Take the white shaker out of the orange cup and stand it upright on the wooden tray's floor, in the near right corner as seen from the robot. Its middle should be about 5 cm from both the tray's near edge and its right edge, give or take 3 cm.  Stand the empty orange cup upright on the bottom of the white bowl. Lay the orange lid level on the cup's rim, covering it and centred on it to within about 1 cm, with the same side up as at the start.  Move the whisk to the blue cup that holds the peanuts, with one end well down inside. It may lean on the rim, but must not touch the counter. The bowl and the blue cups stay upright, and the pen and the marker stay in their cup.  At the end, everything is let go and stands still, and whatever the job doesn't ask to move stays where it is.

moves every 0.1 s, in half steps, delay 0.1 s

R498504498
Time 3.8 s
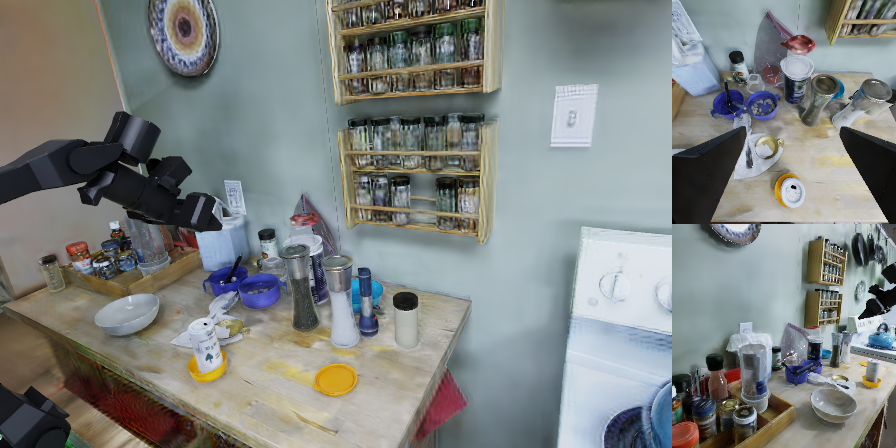C521 R432562423540566564585499448087

R497512493
R493524484
R489540475502502498500
R486552471
R484562466502504498500
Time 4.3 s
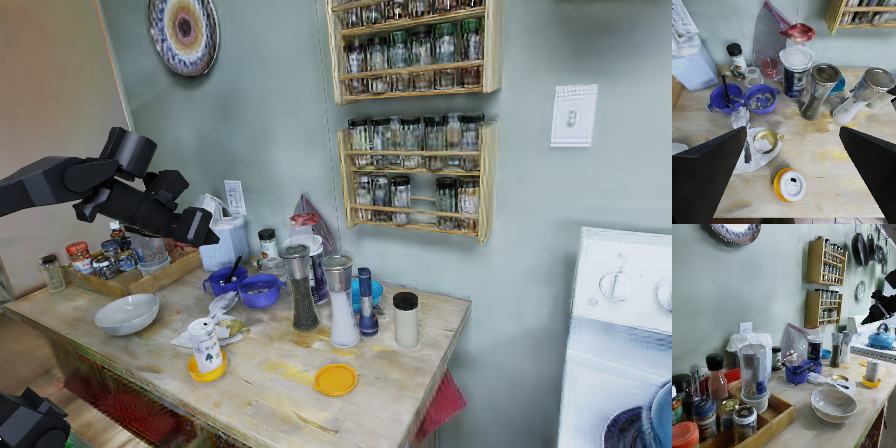C521 R430569419540566564585499448087

R481570462
R482578460502504498500
R481584462
R481584462502502498500
R481580463
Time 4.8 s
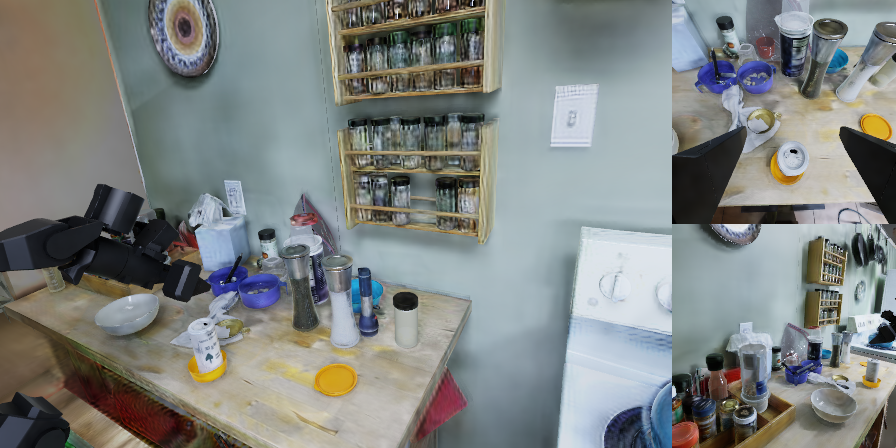C521 R425588409542564564584499446087

R484574468502502498500
R487562475
R490548480502502500500
R494528489
R499510496
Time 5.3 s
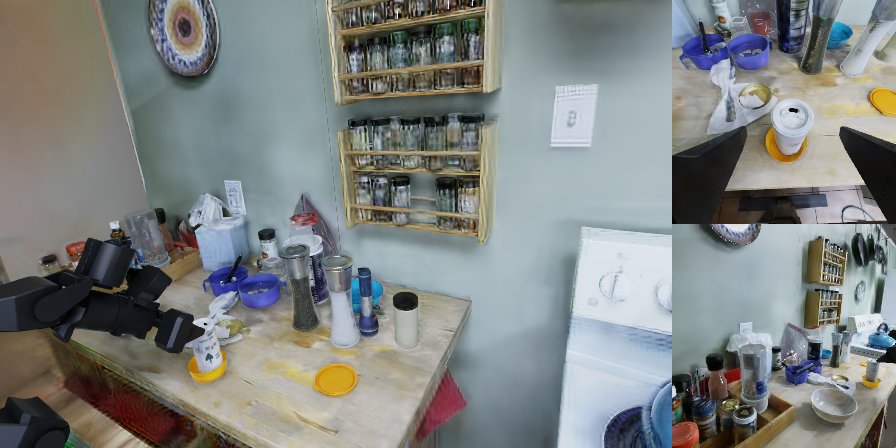C521 R422604402543564564583500444087

hold
hold
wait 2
R503504507
R513520519
R522538531
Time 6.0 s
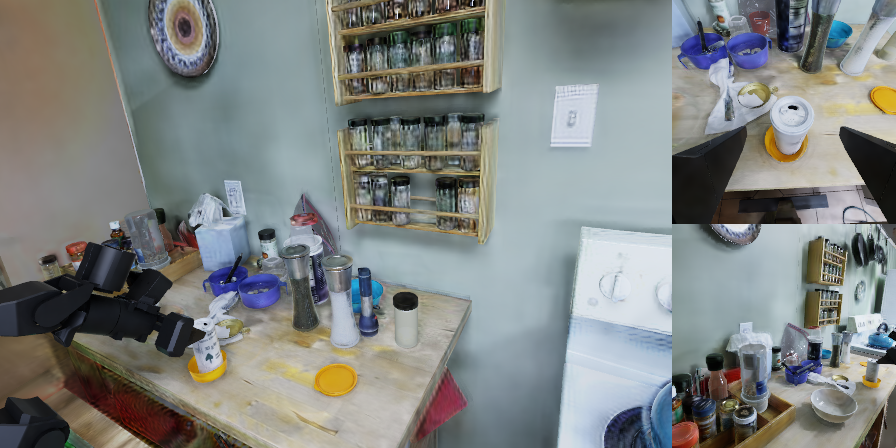C521 R422605403543563564583500444087

R523548535
R521548529
R513536517
R507516507
R502504502
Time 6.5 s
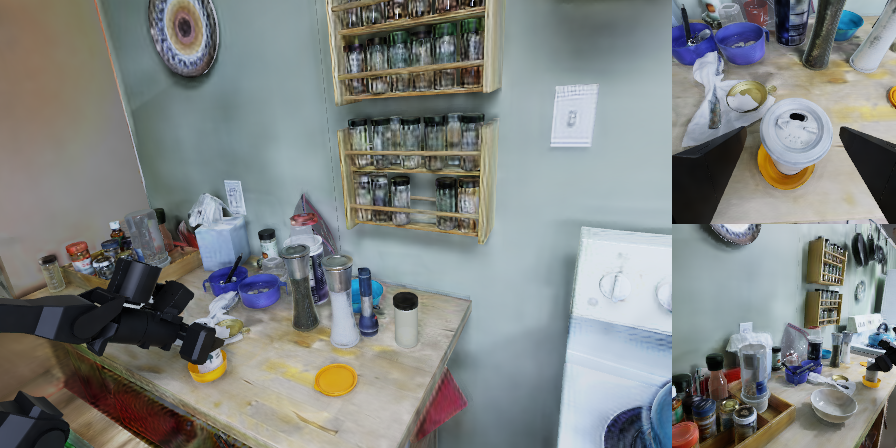C521 R427615409544563564583500444087

hold
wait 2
R500500500500500500491
R500500500500500500491
R500500500500500500482
R500500500500500500482
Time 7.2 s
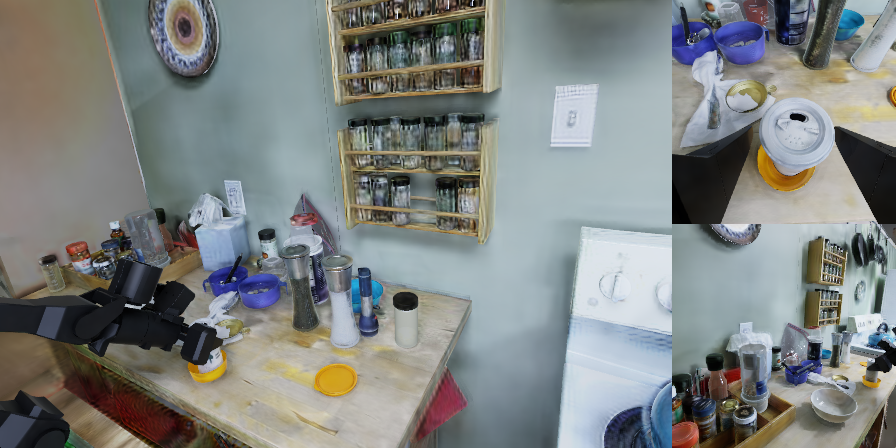C521 R427615409543563564583500444072

R500500498500502500482
R500500500500500500482
R500500500500500500482
R500500500500500500482
R500500500500500500482
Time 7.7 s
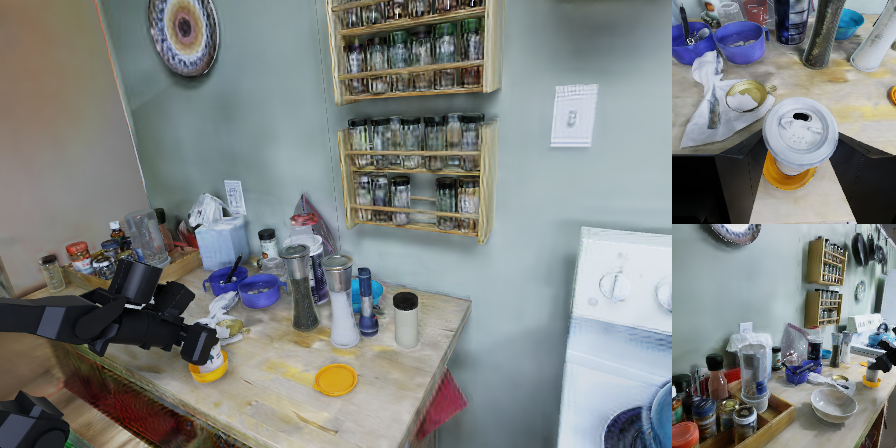C521 R427615409543563564583500444044

R500500500500500498491
R500500500500500500491
R498466500500500500491
R500428500
R502420500
